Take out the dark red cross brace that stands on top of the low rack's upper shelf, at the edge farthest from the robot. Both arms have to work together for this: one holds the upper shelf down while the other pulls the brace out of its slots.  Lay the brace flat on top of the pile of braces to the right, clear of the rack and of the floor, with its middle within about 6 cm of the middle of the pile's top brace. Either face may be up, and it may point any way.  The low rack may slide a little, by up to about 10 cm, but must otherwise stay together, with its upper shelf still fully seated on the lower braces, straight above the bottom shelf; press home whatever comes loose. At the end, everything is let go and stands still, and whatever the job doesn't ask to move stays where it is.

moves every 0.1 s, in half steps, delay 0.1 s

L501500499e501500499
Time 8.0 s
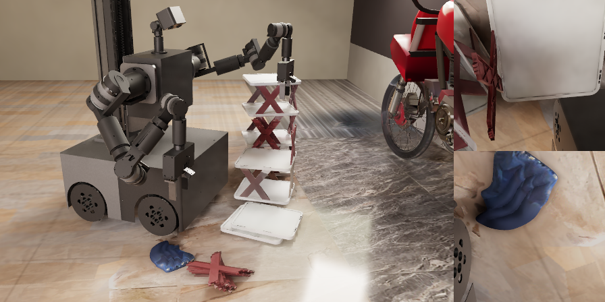C520 R459667603496600501465499406086e418638588 L569619773500600497465497406086e539585816

R498500496 L504498496497502500500e500500497
R498498496 L509498490496506499500e500498492
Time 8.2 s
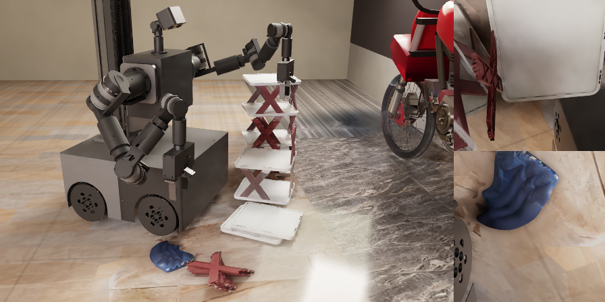C520 R459667604496600501466499406086e418638589 L569619773500600497464497407086e539585816

L515498481496510499500e501498484
L517496475496514499500e500496476
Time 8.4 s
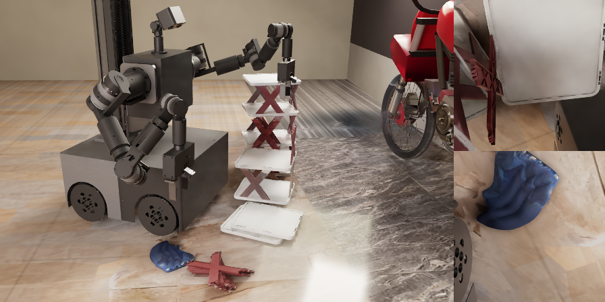C520 R459667604496600501465499406086e418638589 L570619771500600496461496408086e539585814

L521496471494516497500e500498473
L524498468493518496500e498498469
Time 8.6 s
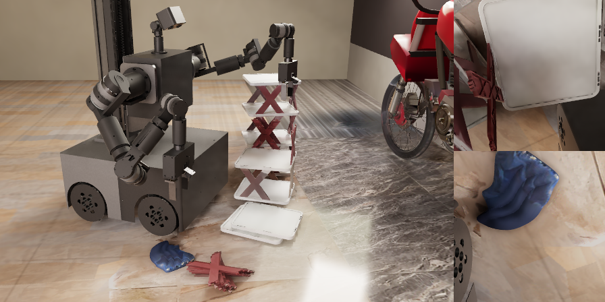C520 R459667604496600501465499406086e418638589 L572619768501600495456495410086e539584812

L524502465496522496500e498498466
L525504463496524496500e495496461
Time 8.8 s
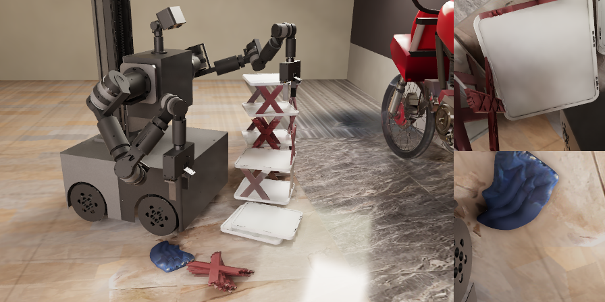C520 R459667604496600501465499406086e418638589 L575619764502600492448494414086e539584808

L526504462496524496500e495498458
L525508463498526496500e494496456
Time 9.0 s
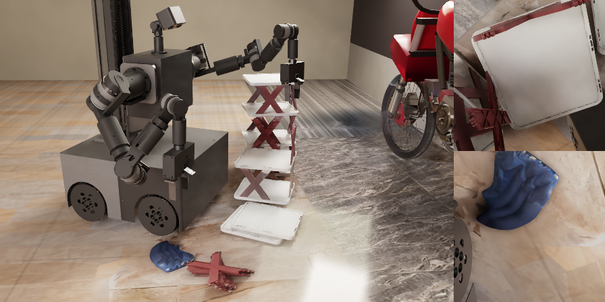C520 R459667604496600501465499406086e418638588 L578619760503600491440495420086e538584803

L524512462500528494500e491498454
L522516466503530494500e488500454
